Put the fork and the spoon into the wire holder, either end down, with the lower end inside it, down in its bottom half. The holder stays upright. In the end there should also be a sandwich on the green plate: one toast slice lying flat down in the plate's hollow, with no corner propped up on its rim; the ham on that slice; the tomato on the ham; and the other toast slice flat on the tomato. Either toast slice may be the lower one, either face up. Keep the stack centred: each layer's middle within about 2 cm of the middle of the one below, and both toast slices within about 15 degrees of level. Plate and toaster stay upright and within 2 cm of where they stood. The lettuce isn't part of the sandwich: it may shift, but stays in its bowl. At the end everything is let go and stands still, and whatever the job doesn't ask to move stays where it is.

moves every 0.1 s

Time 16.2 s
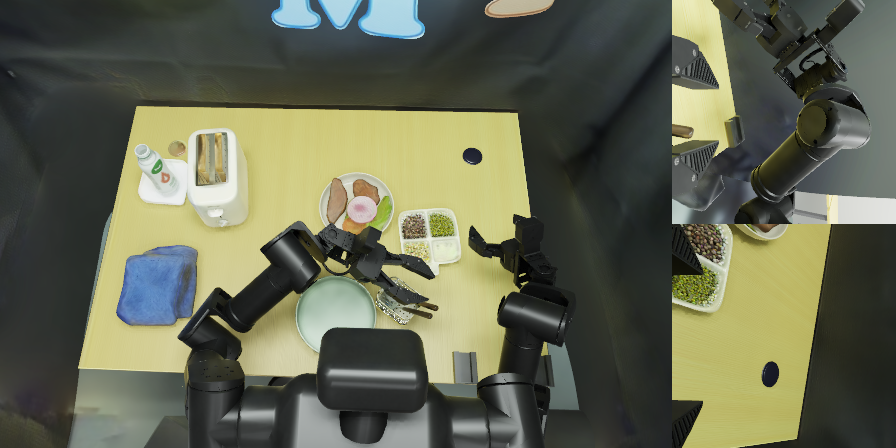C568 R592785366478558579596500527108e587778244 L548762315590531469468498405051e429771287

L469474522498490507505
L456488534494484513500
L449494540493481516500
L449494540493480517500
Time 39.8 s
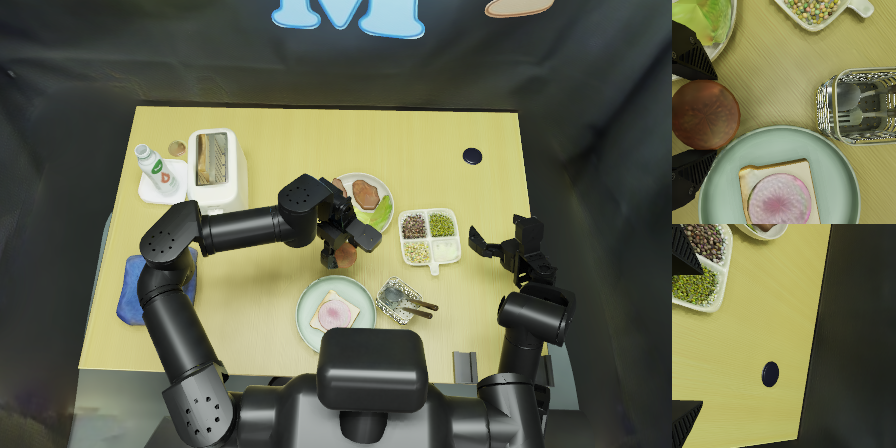C568 R592785366478558579596500527108e587778244 L501794341510599491432500426066e418716316

L490495441500504500490
L489495440500504500490
L489495441500504500490e481507489
L490504447499504500490e487513491
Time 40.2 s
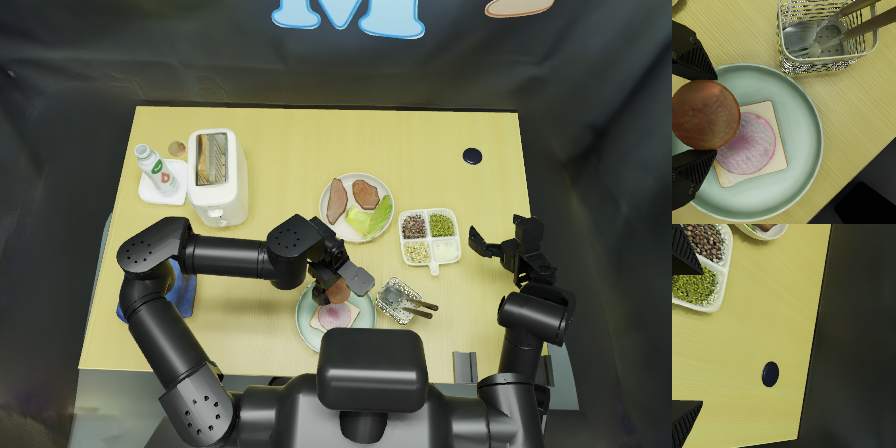C568 R592785366478558579596500527108e587778244 L497792318510599491429501430066e410717312

L492515451499504500490
L494522472
L497525489
L499516499
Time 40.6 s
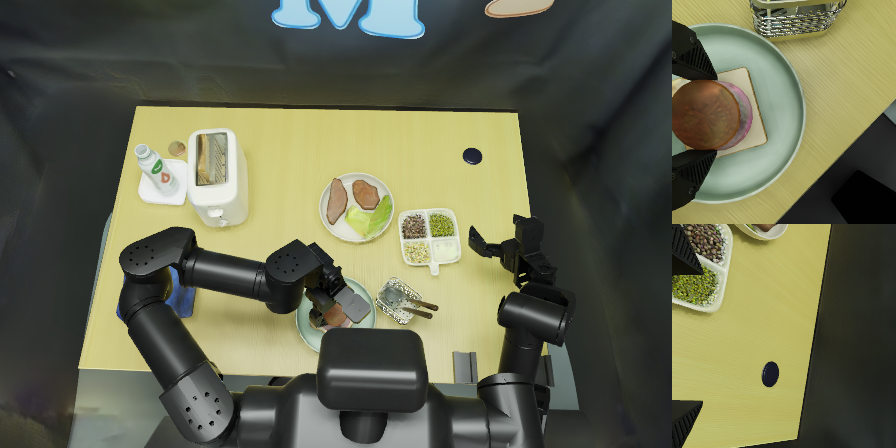C568 R592785366478558579596500527108e587778244 L495800309510599491427501432066e408722310

L499506498
hold
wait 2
L500505500
L500510500
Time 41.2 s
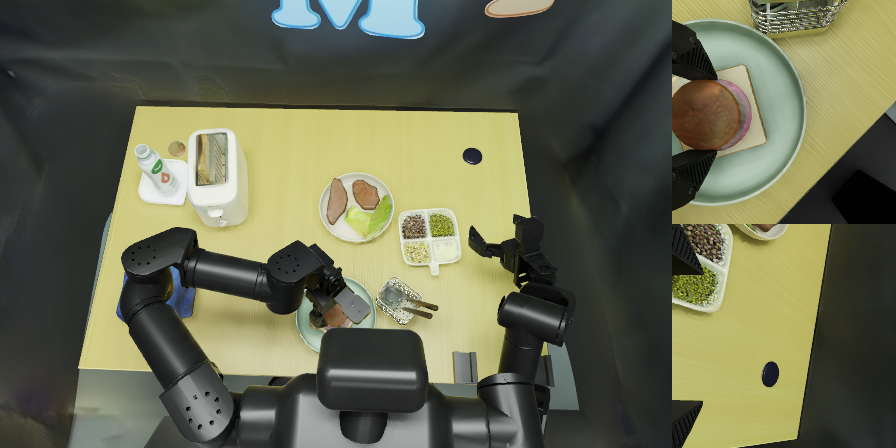C568 R592785366478558579596500527108e587778244 L495802309510599490427500432066e408723310

L500513500
L500513500
L500513500
L500512500
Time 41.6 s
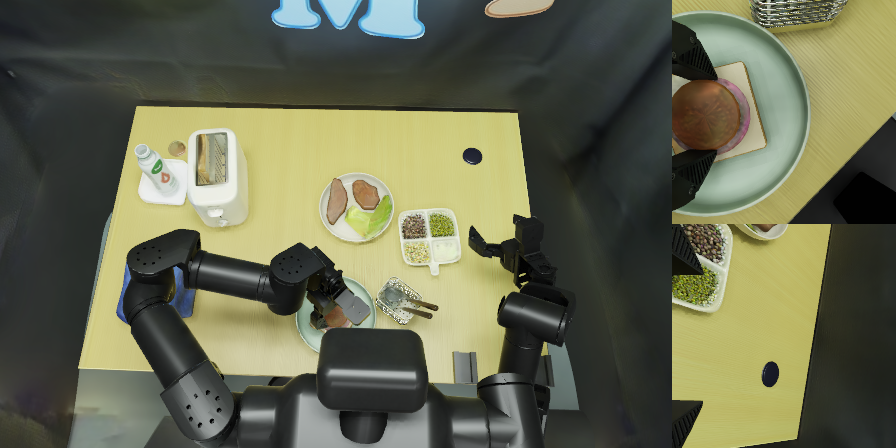C568 R592785366478558579596500527108e587778244 L495807309510599490427500432066e409725310

L499507499
L499503499
hold
hold
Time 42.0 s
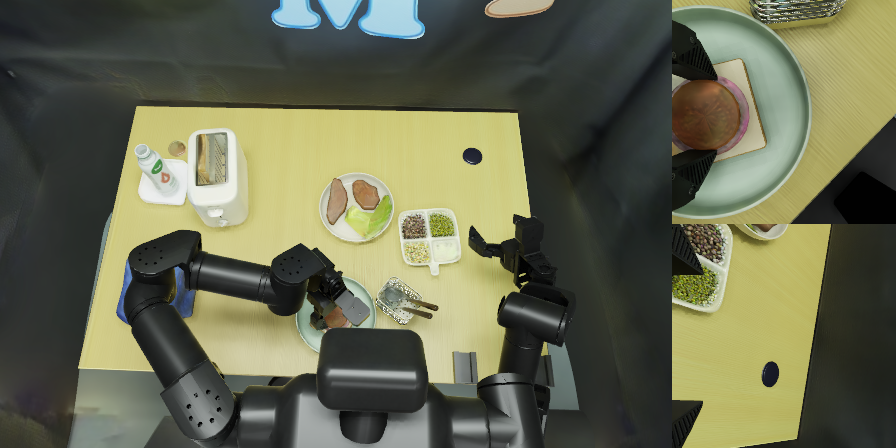C568 R592785366478558579596500527108e587778244 L495808309509599490427500432066e409725310

L500498500500499500534
L500497500500499500534
L500482500499500500528
L499467500499500500512
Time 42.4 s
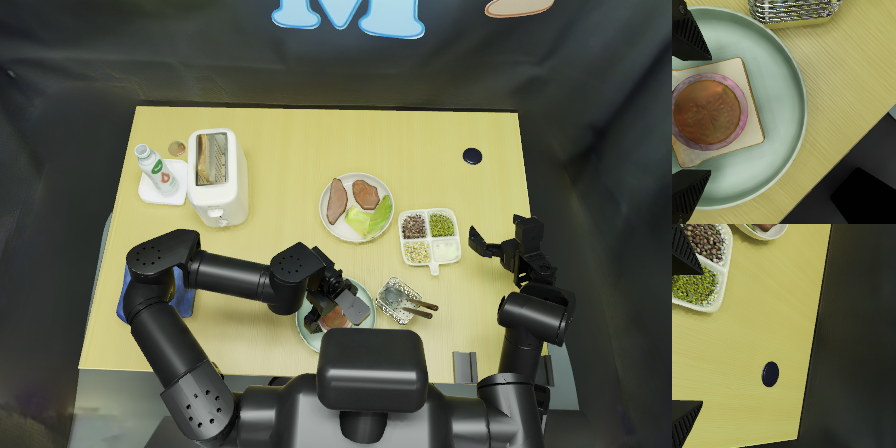C568 R592785366478558579596500527108e587778244 L495804308509599489427499431099e408724310

L497456509502496498500
L493453512502493498500
L483463524503484497500
L474474534503477495500
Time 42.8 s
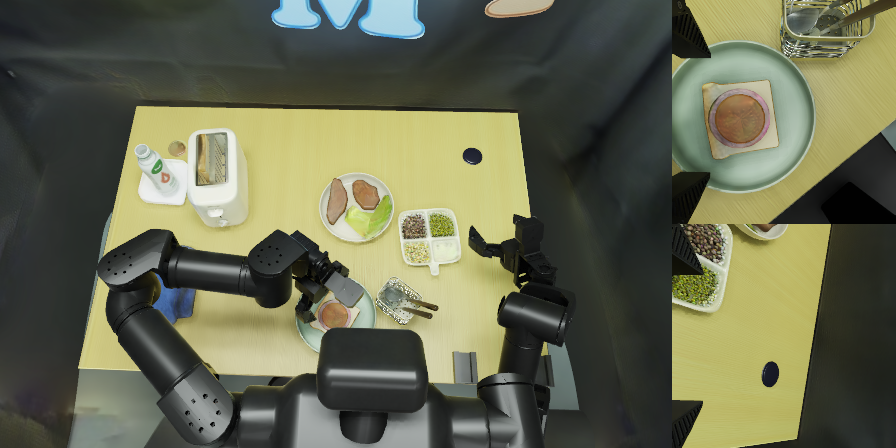C568 R592785366478558579596500527108e587778244 L489788315514599493440503420100e401718305

L469482536502474495500
L470485536503474495500
L469487535503474495500
L468487535502474495500e481506476
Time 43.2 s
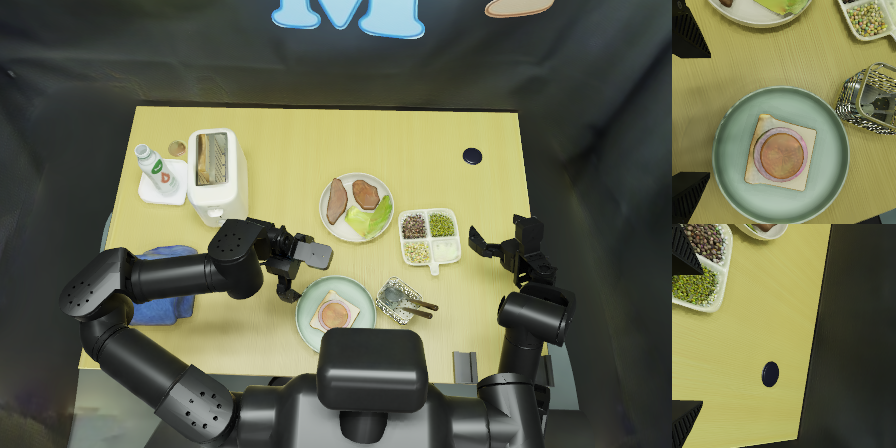C568 R592785366478558579596500527108e587778244 L476782330522597504475510404100e390717294

L468486536502474495500e486506480
L469487536502474495500
L468486536502474495500
L468486536502473495500
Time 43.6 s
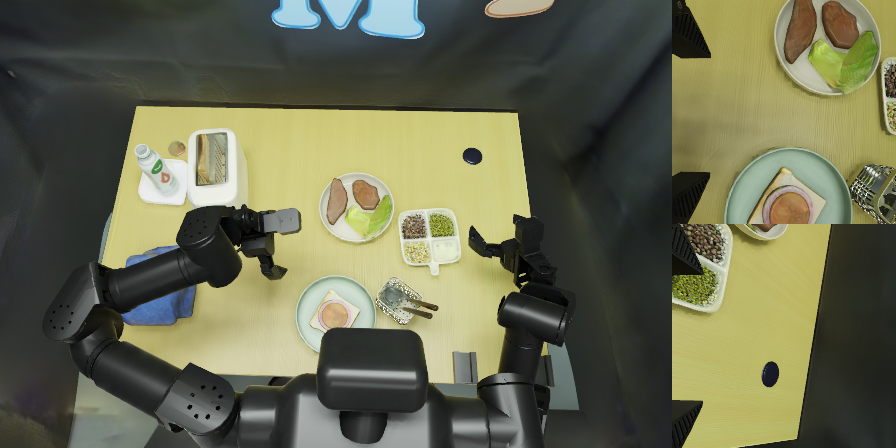C568 R592785366478558579596500527108e587778244 L463777345525595516513513402100e385719287

L468486537502473495500
L468486536502474495500
L467486536502474495500
L468486535502474495500
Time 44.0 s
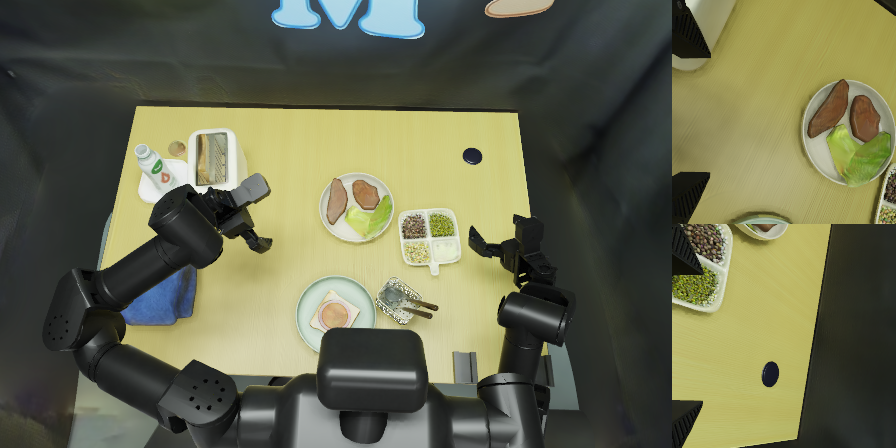C568 R592785366478558579596500527108e587778244 L450772359523593528550514415100e385721286

L469486535502474495500
L466482538503473495500
L464482539503473495500
L464484538502473495500
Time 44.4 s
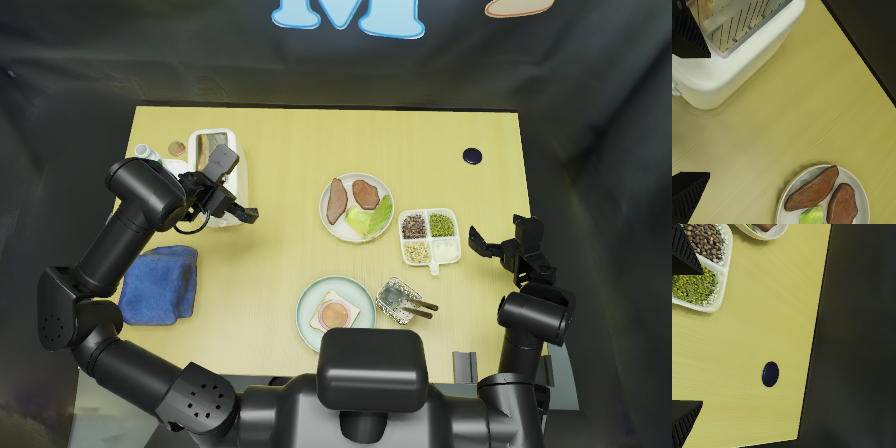C568 R592785366478558579596500527108e587778244 L436767374516590540579512440100e386717288

L466486537502474495500
L466485537502474494500
L467485536502474494500
L467486536502473495500e504489507
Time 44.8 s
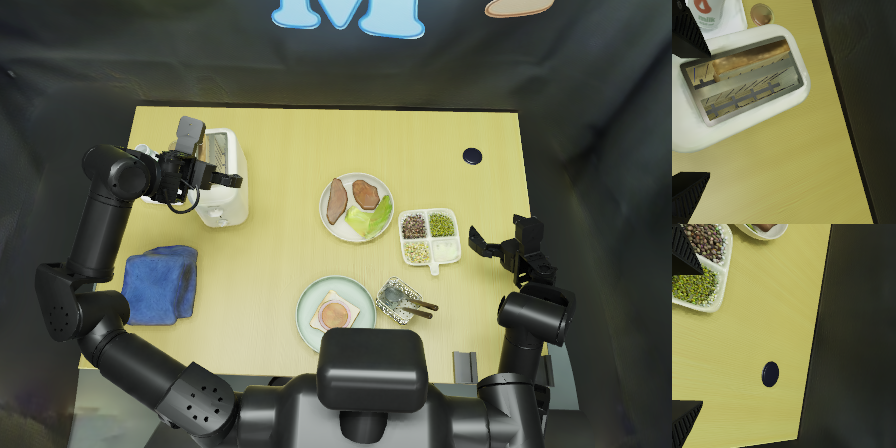C568 R592785366478558579596500527108e587778244 L422761389506588547597507475100e388716292

L468487535502474495500e504488507
L466488534502475495500
L475490526502481496500
L482492519501486497500
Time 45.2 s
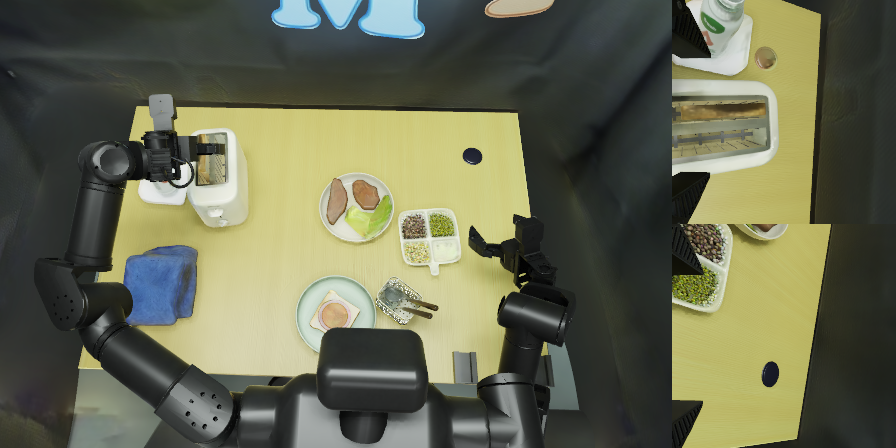C568 R592785366478558579596500527108e587778244 L410757401495587550600501507100e390713295

L492495510500493498500
L498497503
hold
hold
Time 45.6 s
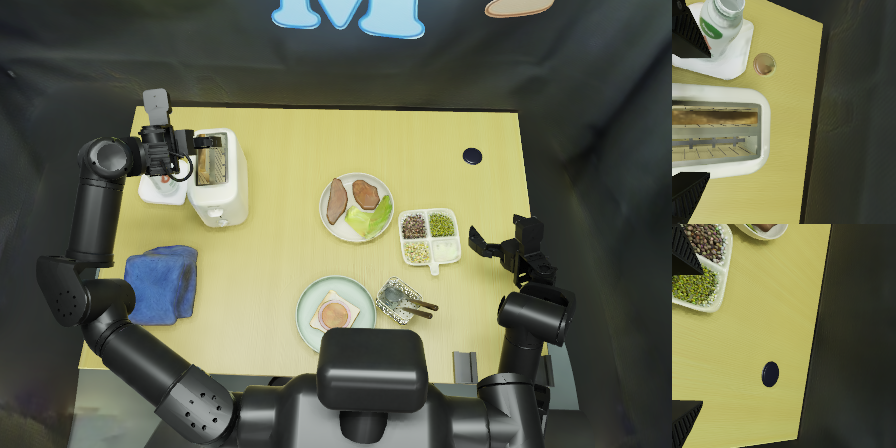C568 R592785366478558579596500527108e587778244 L409756403494587549599500512100e392712297

hold
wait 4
L500509505500500500460
L500517510500500500460
L500525511500500500460
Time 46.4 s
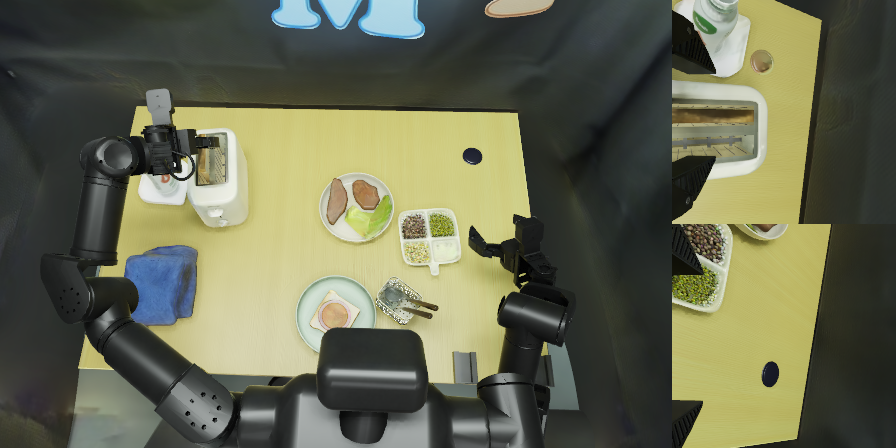C568 R592785366478558579596500527108e587778244 L409760406495587550599500511070e393713298

L500527512500500500463
L499525509500500500477
L500520506500500500487
L499517503499499500495
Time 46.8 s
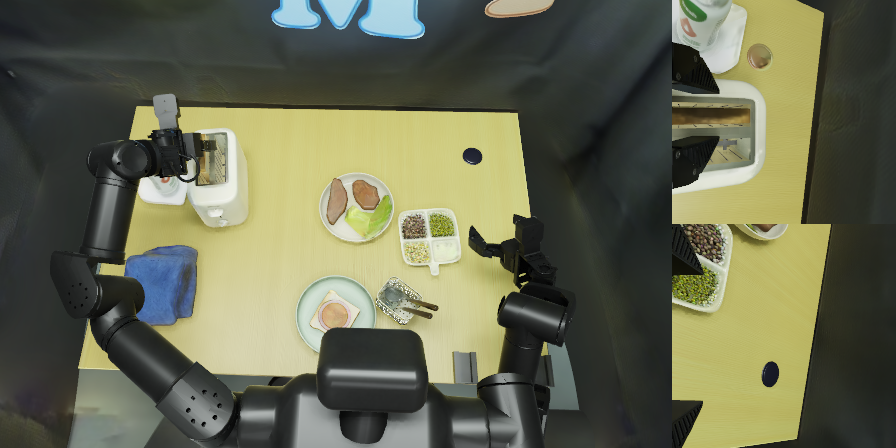C568 R592785366478558579596500527108e587778244 L409768409495586550599500511041e394716299

L500516503
L499510502
L499505500
hold
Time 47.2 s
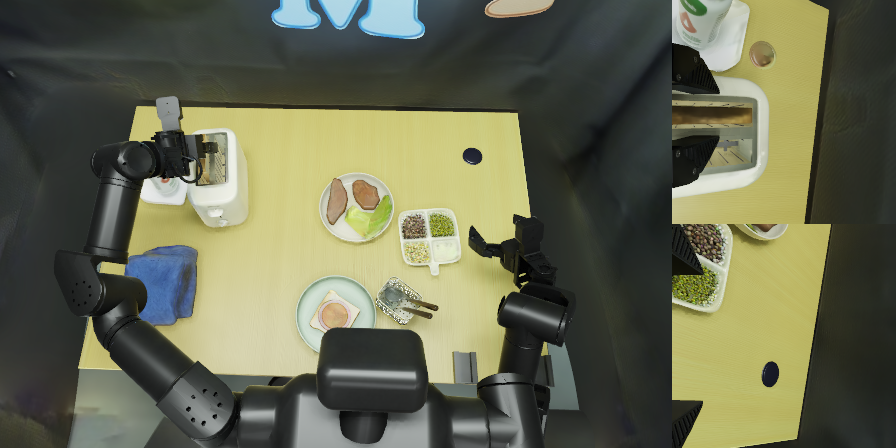C568 R592785366478558579596500527108e587778244 L409771410494587549599500511040e395717300

hold
hold
hold
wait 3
L500500500501500500468
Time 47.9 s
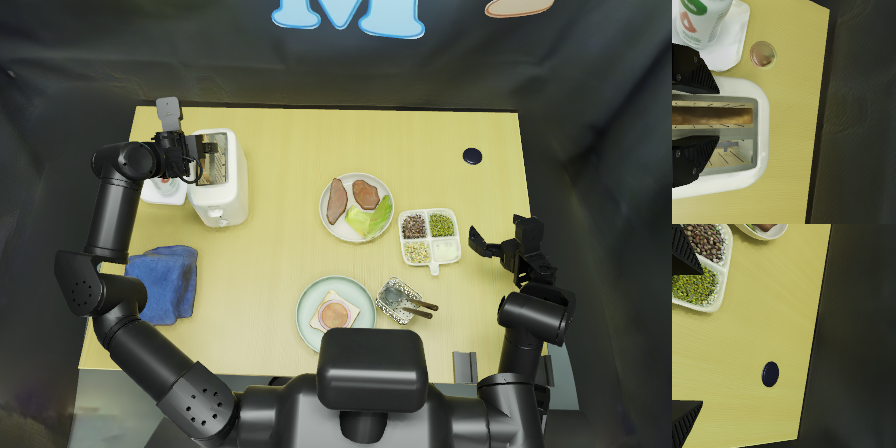C568 R592785366478558579596500527108e587778244 L408772410494587550599500512036e395717300

L500500500501500500468
L500500500500500500476
L500499500500500500492
hold
